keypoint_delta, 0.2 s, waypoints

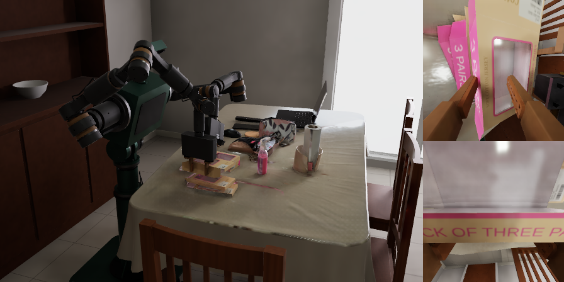R -49 717 1622, -1 100 0, 87 1 -50, 60. L -2 688 1702, -6 86 -51, -45 -48 -76, 32. Camera 819, 0 34 94, 100 0 0

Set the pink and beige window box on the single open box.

R504500511501500502501499503 L505499511498501502494498495
